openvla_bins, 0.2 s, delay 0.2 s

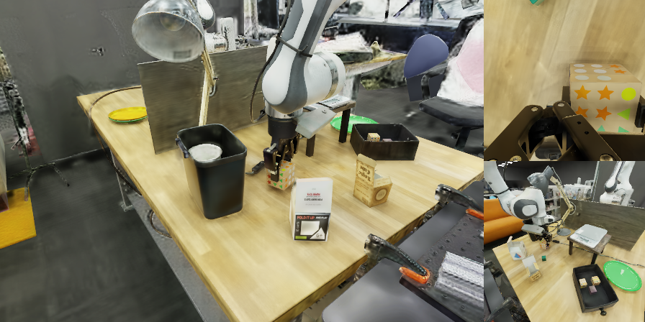R 105 31 813, 3 87 49, -61 40 -69, 56. Camera 476, -2 -87 -49

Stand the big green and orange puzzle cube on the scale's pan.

129 88 113 128 128 128 44
